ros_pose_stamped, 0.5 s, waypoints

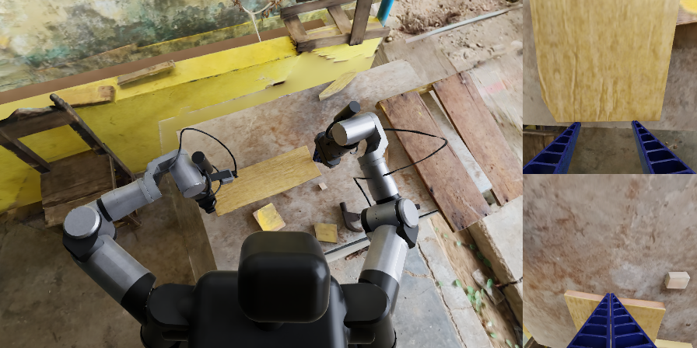R 513 -174 66, 15 21 -97, -90 -37 -22, 4. L 359 196 65, 6 -13 -99, -91 -42 0, 66. Camera 20 1 1140, 37 2 -93, 1 -100 -1
right_pose: {position: {x: 0.5128, y: -0.1743, z: 0.0658}, orientation: {x: -0.827, y: 0.546, z: -0.002, w: 0.130}}
right_gripper: {position: 0.0036}
left_pose: {position: {x: 0.3595, y: 0.1956, z: 0.0646}, orientation: {x: 0.841, y: -0.536, z: 0.058, w: 0.039}}
left_gripper: {position: 0.0658}

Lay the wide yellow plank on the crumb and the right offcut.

right_pose: {position: {x: 0.4749, y: -0.2335, z: 0.0706}, orientation: {x: -0.866, y: 0.479, z: 0.025, w: 0.144}}
right_gripper: {position: 0.0025}
left_pose: {position: {x: 0.2901, y: 0.0809, z: 0.0837}, orientation: {x: 0.866, y: -0.491, z: 0.084, w: 0.045}}
left_gripper: {position: 0.0653}
